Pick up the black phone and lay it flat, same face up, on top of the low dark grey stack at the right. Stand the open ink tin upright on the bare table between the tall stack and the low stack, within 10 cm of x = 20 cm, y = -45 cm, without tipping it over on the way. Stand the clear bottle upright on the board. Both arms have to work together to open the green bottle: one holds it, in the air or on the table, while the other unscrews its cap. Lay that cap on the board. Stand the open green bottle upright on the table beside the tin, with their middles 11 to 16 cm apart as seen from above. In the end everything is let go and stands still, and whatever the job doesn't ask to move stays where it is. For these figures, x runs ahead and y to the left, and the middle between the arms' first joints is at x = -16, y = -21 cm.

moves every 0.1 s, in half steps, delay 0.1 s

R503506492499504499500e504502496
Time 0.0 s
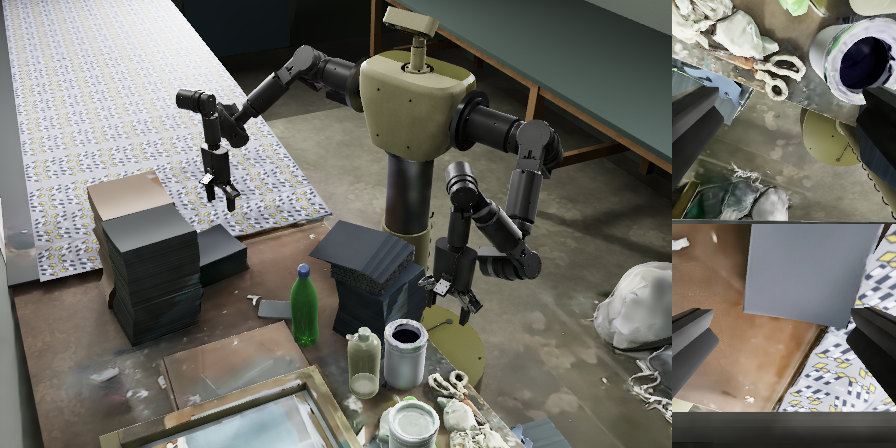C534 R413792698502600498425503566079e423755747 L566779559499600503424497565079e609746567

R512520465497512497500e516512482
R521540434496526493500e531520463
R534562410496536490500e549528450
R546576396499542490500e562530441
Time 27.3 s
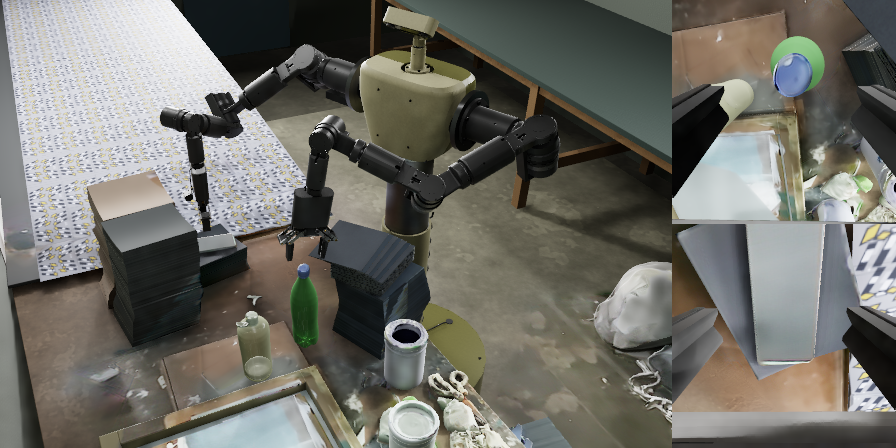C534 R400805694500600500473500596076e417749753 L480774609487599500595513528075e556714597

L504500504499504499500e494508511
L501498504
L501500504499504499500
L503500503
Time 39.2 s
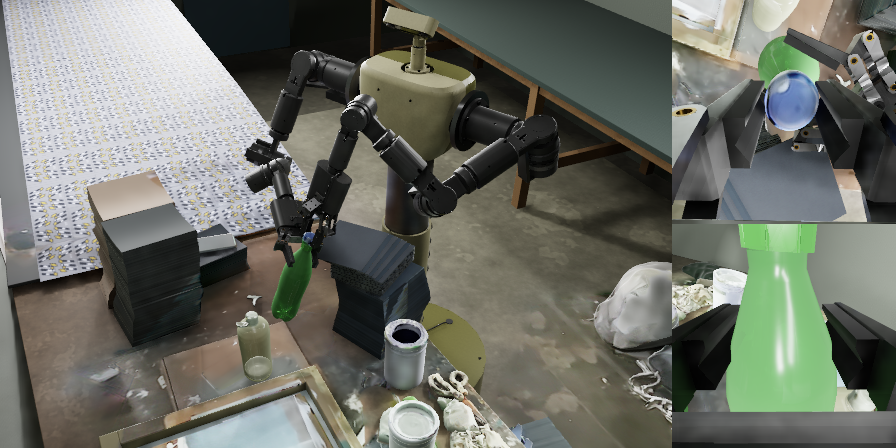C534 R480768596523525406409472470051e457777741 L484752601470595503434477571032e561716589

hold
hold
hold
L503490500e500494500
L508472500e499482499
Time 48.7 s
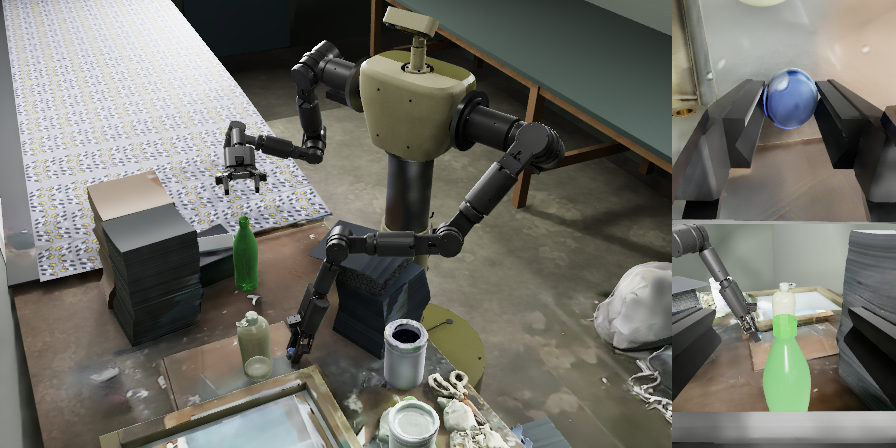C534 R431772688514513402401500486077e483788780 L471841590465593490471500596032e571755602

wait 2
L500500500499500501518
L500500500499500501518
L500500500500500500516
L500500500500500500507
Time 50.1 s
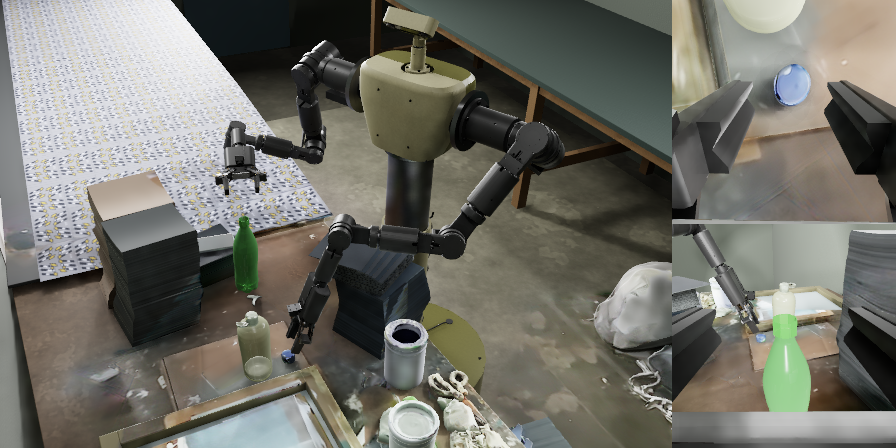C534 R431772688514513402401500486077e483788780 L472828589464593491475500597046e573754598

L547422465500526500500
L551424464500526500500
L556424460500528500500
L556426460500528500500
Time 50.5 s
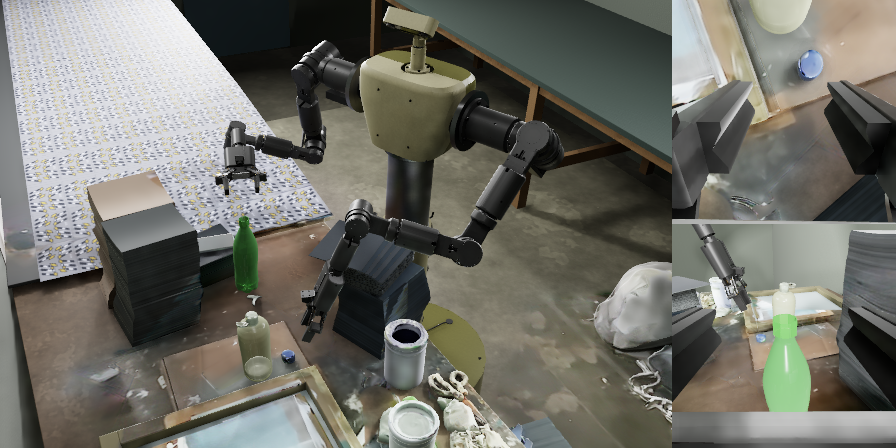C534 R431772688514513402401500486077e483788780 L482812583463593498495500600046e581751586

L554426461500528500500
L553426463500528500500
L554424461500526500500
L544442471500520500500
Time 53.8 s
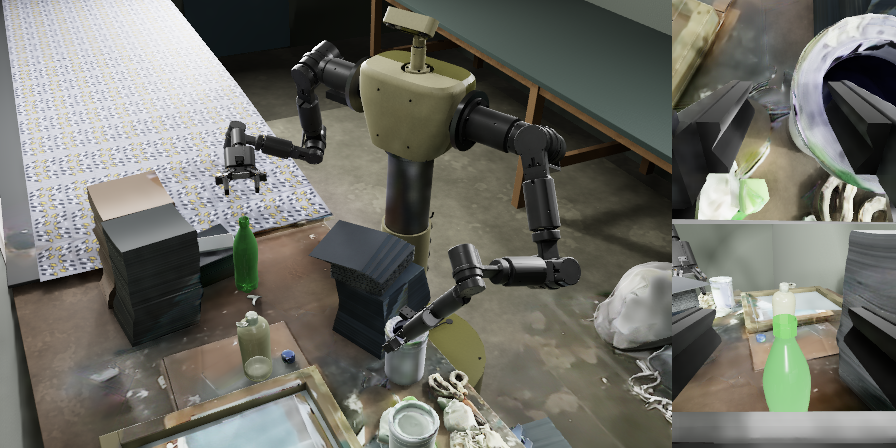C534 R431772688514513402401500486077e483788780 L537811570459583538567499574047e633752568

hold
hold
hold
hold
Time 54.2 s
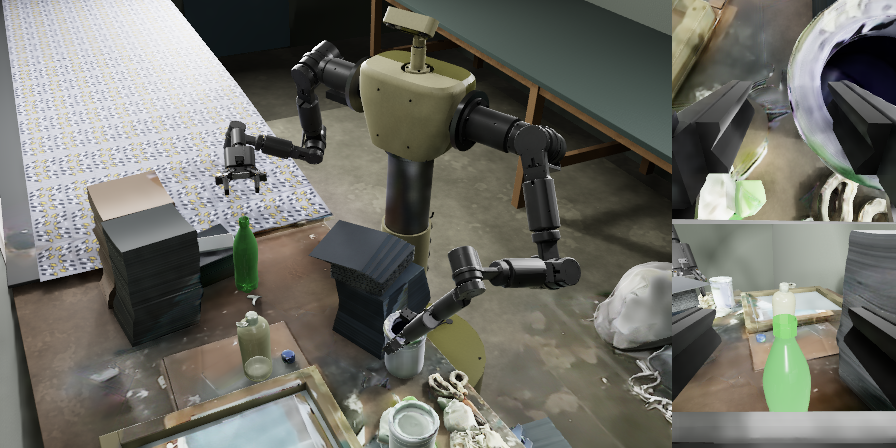C534 R431772688514513402401500486077e483788780 L537812570459583538567499574047e633753569

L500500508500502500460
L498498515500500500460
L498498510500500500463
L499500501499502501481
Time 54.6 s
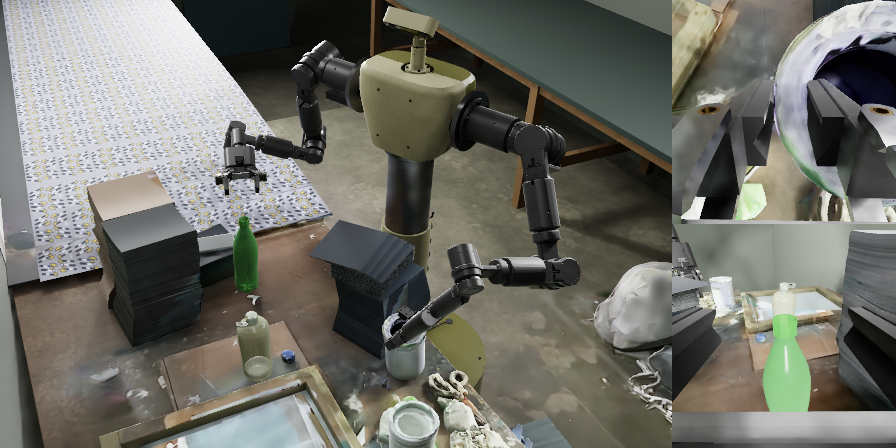C534 R431772688514513402401500486077e483788780 L536811571459583538568500574020e633753569

L500500500500500500481
L500500500501498499481
L500474500
L501450499
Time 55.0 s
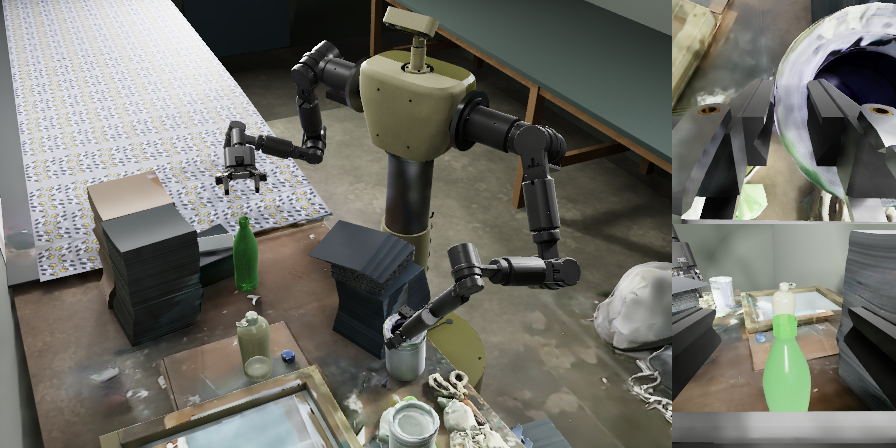C534 R431772688514513402401500486077e483788780 L536811572459583538568500574019e633752568

L501420499
L499400499
L501392499
L500392497
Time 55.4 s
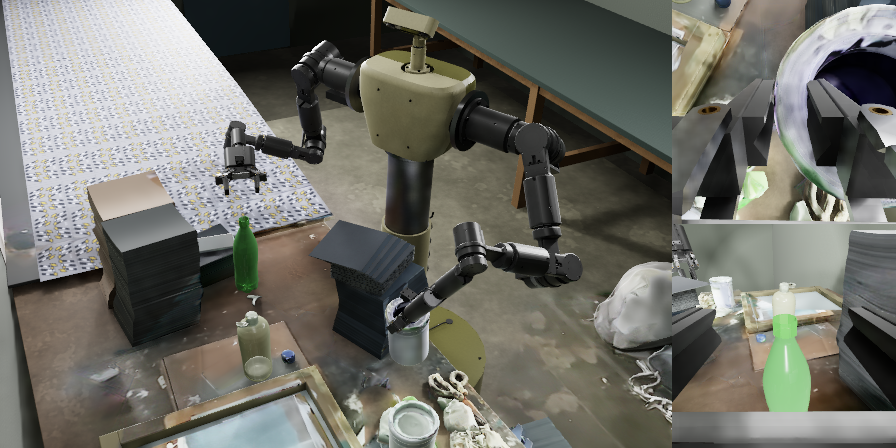C534 R431772688514513402401500486077e483788780 L537794571460583538567499574019e632746564

L500392497
L500392497
L501394499
L500394497
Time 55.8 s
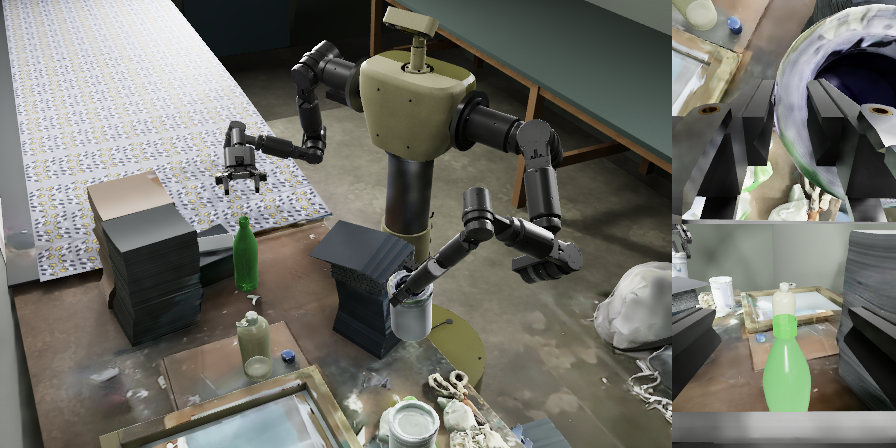C534 R431772688514513402401500486077e483788780 L537772571460583538567499574019e628735559

L499394499
L497392503
L484400515
L472400526
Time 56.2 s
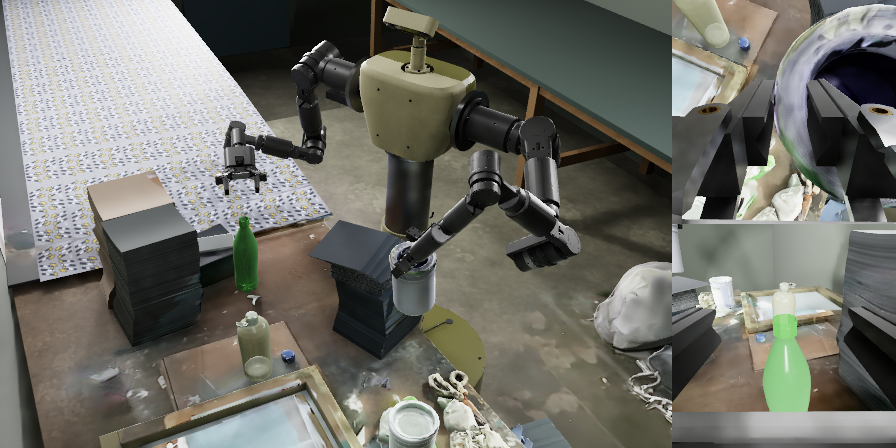C534 R431772688514513402401500486077e483788780 L537750571460583538567499574019e622722556

L470420527
L473440524e449472506
L485470513e464492505
L494492505
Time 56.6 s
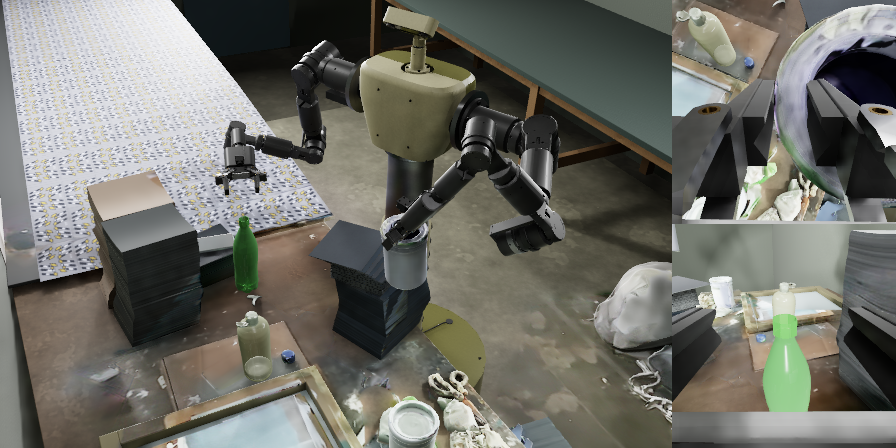C534 R431772688514513402401500486077e483788780 L531735576460583538568499574019e613713556

hold
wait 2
L490500507e491500502
L459506524503498500490e467502508
L420512549506496497490e434502517
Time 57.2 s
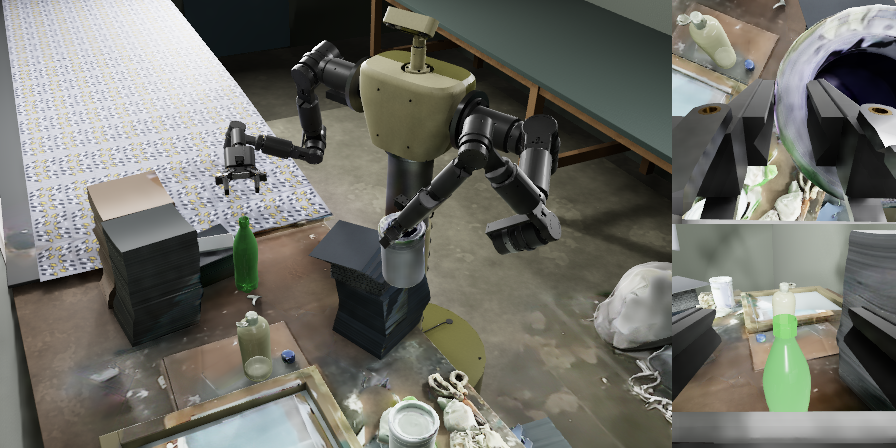C534 R431772688514513402401500486077e483788780 L529735577460583538567499574019e609713557

L388516576506496495490e405500530
L365518604504496496490e385496546
L355516629503496494490e377494561
L356514648500496497490e373488575
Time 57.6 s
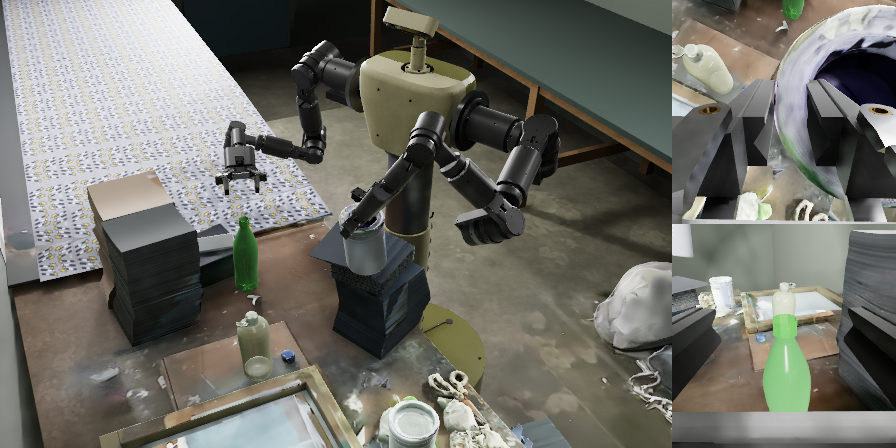C534 R431772688514513402401500486077e483788780 L504739595461583539564494577019e590713564

L364508662e381486587
L383504663497500503490e395484593
L404498656494498505490e411480592
L426492638493500507490e432480583
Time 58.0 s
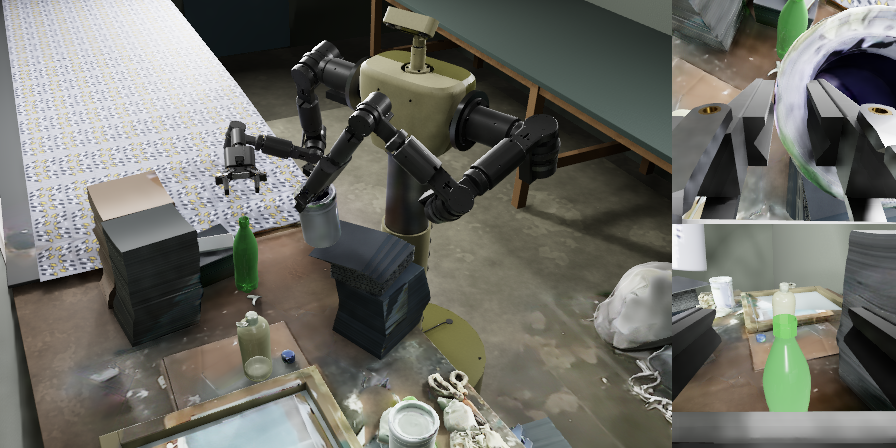C534 R431772688514513402401500486077e483788780 L477741628460584537562495579019e567710581

L448492612494502505490e449482568
L472494564e474490540
L489496526e491498514
L497498506
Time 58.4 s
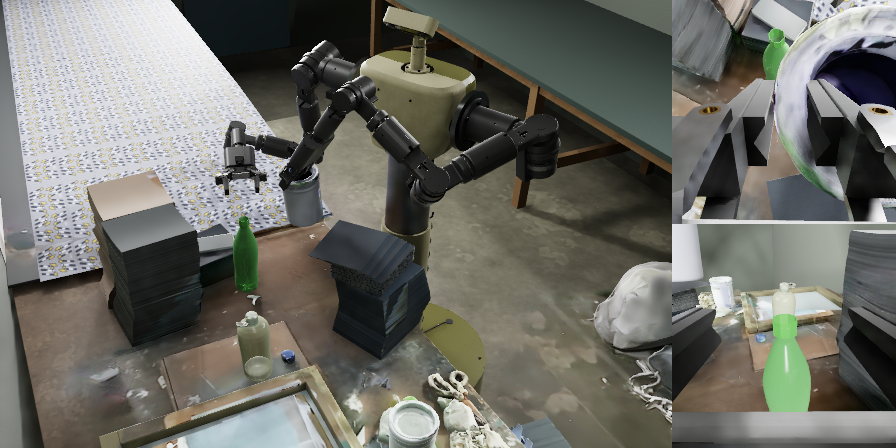C534 R431772688514513402401500486077e483788780 L468739648458584535562499578019e557707594

hold
hold
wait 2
L493518501e501514499
L473566503503500500490e498542504
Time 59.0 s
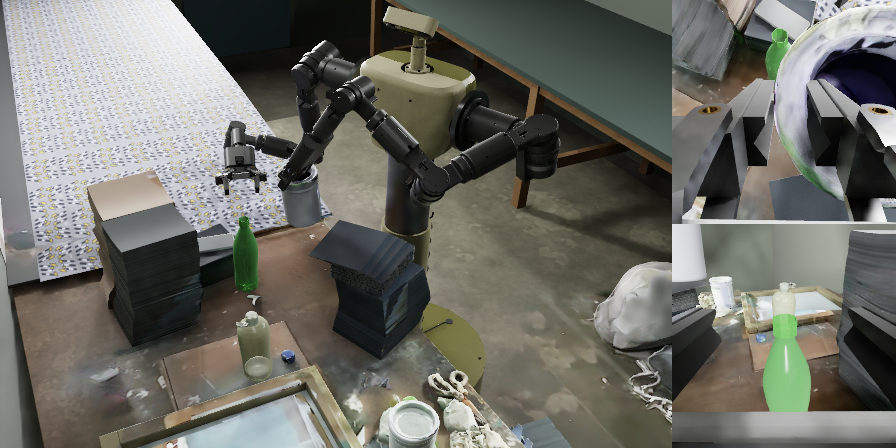C534 R431772688514513402401500486077e483788780 L467740647457584534562500578019e557708595

L454628506506500500490e499576511
L448682512504502499490e502600523
L459712521e504610534
L477720532500504497490e511610542
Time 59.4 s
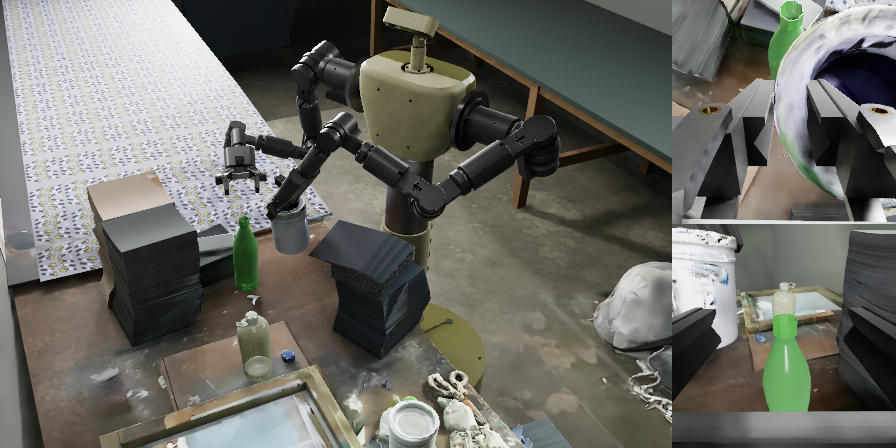C534 R431772688514513402401500486077e483788780 L457770649457583536563499578019e557723598

L494704538497508500490e514598545
L508658539497508500490e517576536
L510598529499506501490e512546525
L505538514e505518509
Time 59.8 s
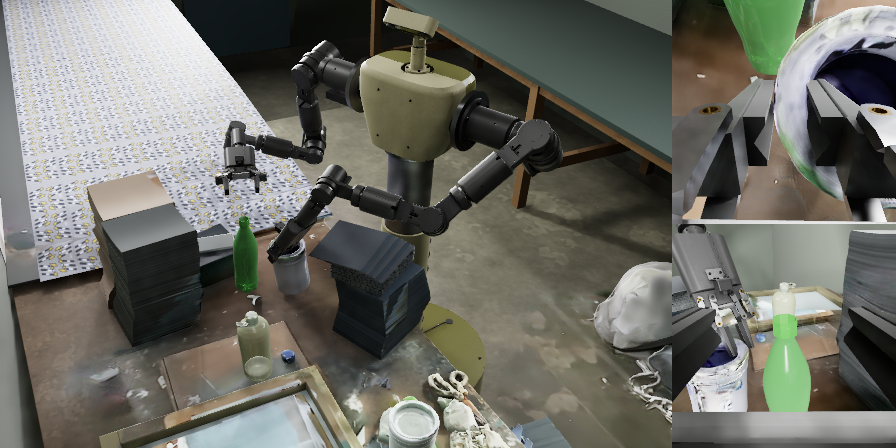C534 R431772688514513402401500486077e483788780 L457808656459584537567500574019e559741606

L501506504
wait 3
L500502500
L500504500
L500506500
L500506500e501516518
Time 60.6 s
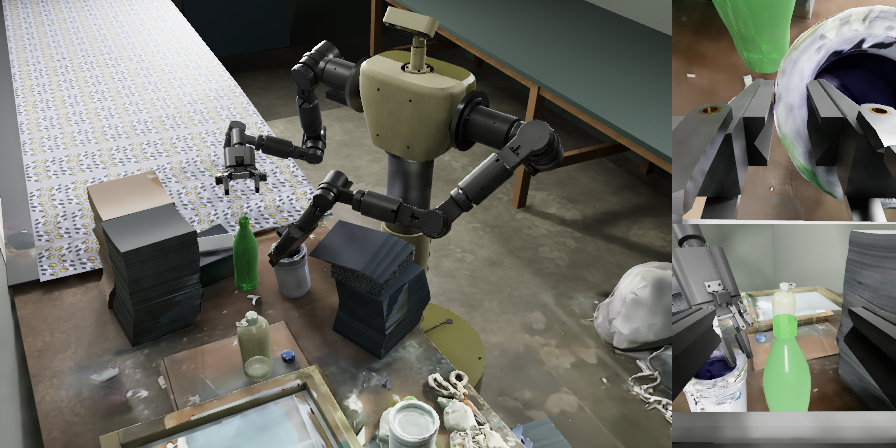C534 R431772688514513402401500486077e483788780 L457811657459583537567500574019e560743607

L500506500e501514518
L501506501
L500506500
L500500500
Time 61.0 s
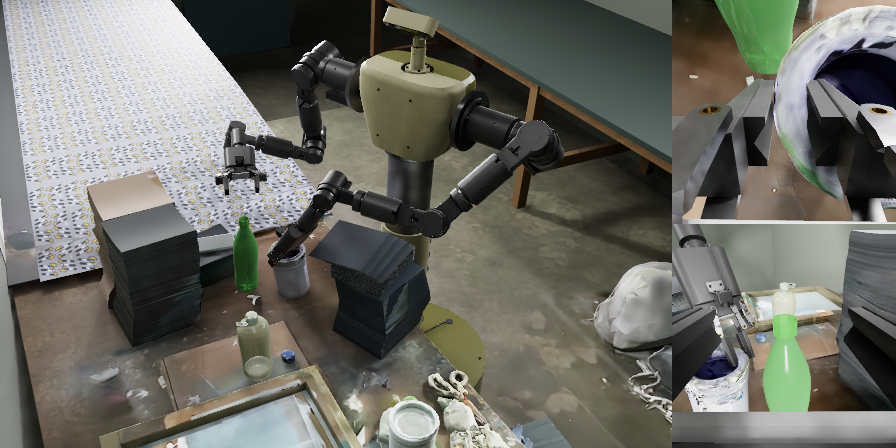C534 R431772688514513402401500486077e483788780 L456811657458583537567501574019e560745608

L500500500
hold
L501502499
hold
L501500499500500500526
L501500501500500500526
L500500500500500500523
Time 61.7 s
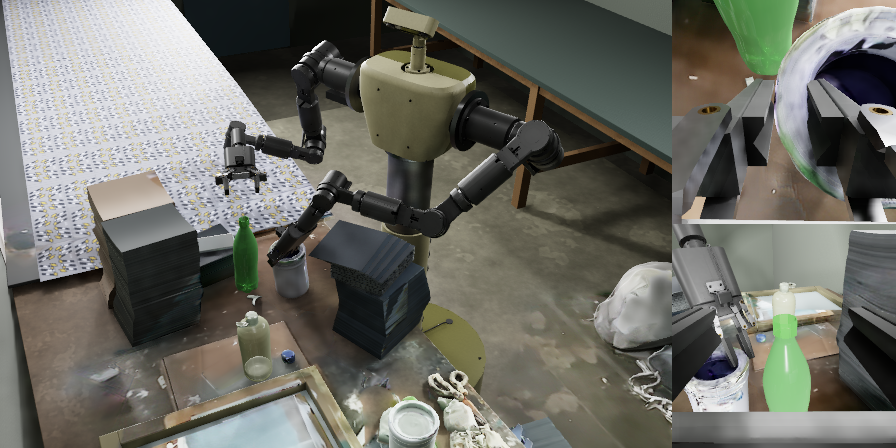C534 R431772688514513402401500486077e483788780 L456811658459583538567500574028e560745608

L500500497500500500507
hold
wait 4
L500474500
L500450500
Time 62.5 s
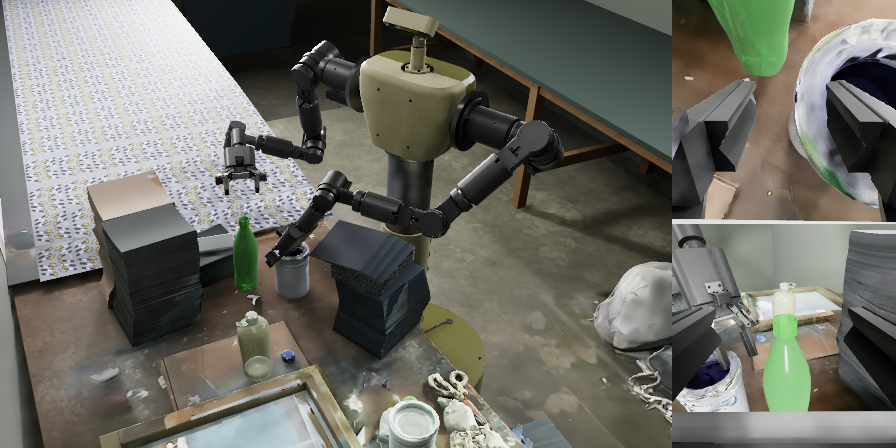C534 R431772688514513402401500486077e483788780 L457810658459583538567499574042e560745608

L503424497
L505404493e491472490
L510396488e492468485
L518398484
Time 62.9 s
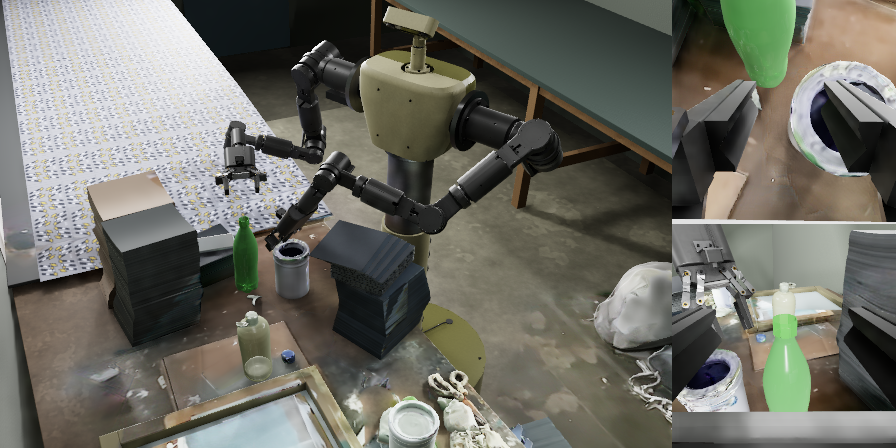C534 R431772688514513402401500486077e483788780 L457793657459583538567499574042e559739606

L519400482
L521400478
L516418482
L512436486
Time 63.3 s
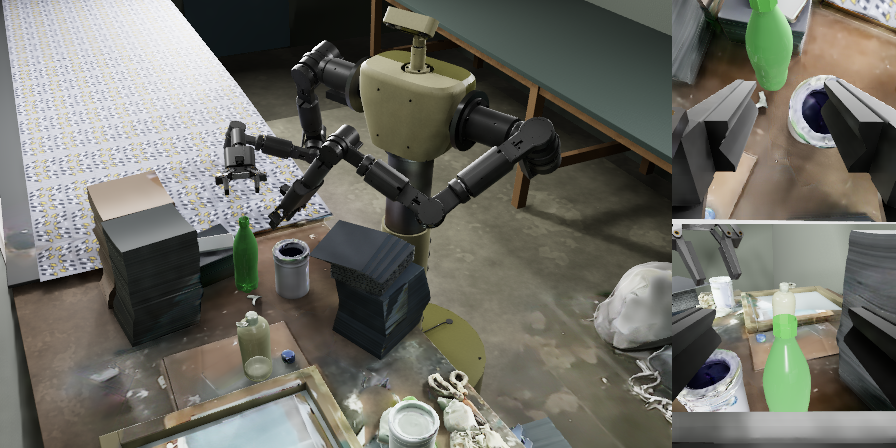C534 R431772688514513402401500486077e483788780 L461772653458582538567500574042e558731601

L505466493e499472484
L501492499e501486489
L500498500
hold
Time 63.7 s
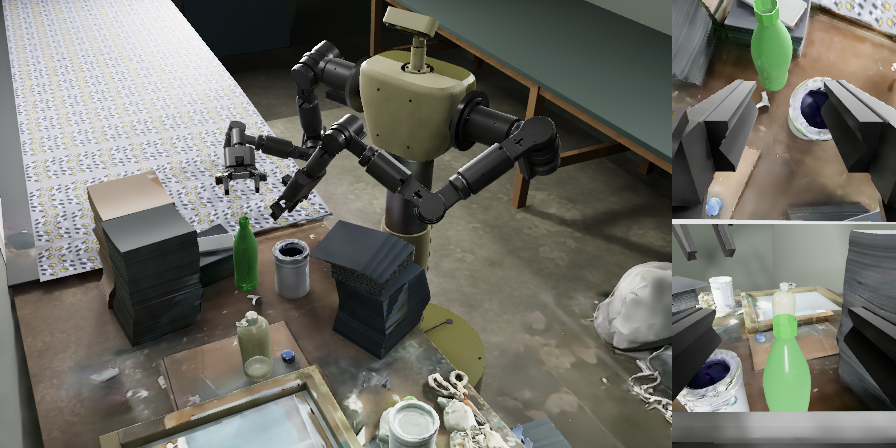C534 R431772688514513402401500486077e483788780 L463766652458583538567500574042e557726599

hold
hold
hold
hold
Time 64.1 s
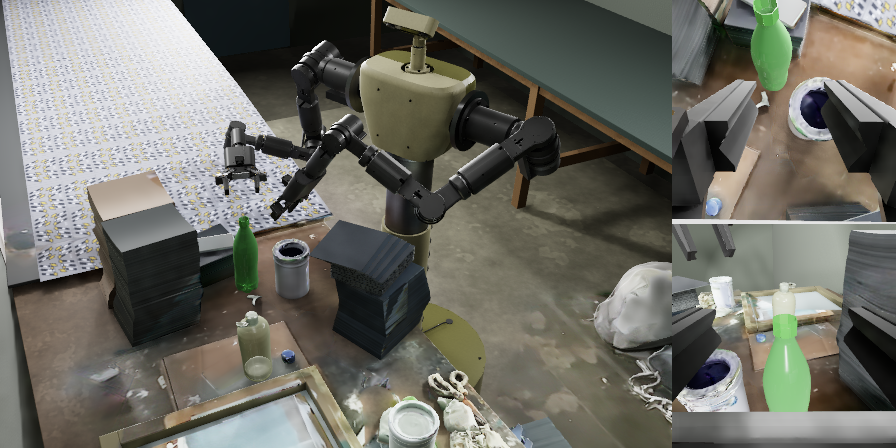C534 R431772688514513402401500486077e483788780 L463766652459583538567500574042e557726599

hold
hold
hold
hold
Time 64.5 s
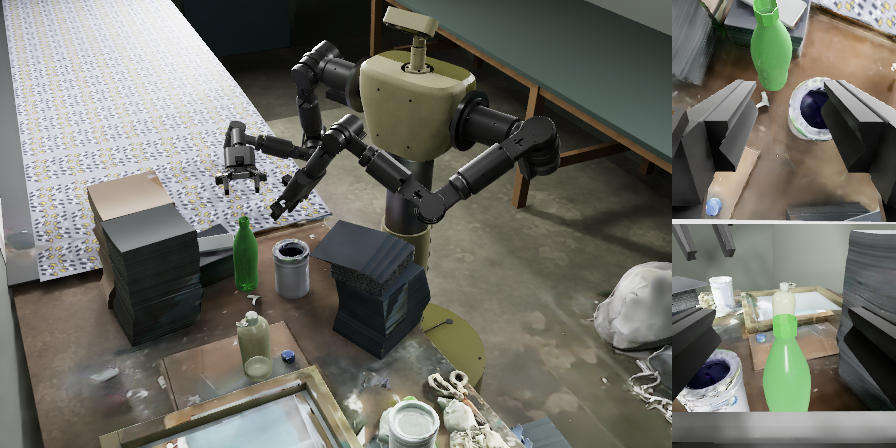C534 R431772688514513402401500486077e483788780 L463766652459583538567500574042e557726599

hold
hold
hold
hold
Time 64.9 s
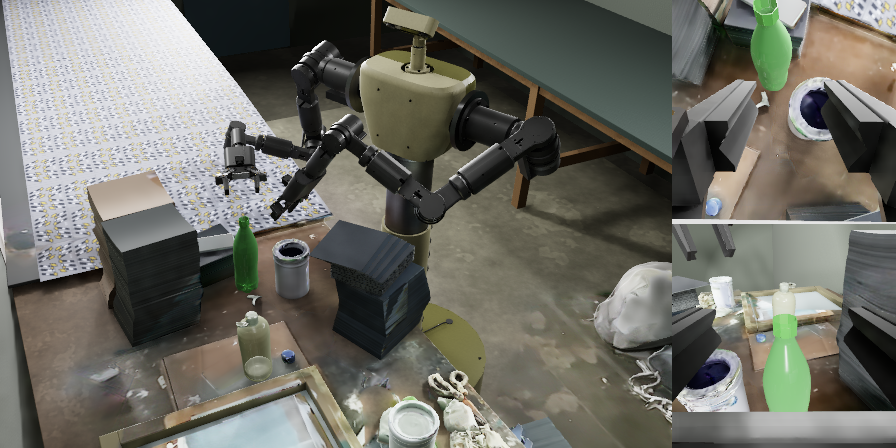C534 R431772688514513402401500486077e483788780 L463766652459583538567500574042e557726599

done
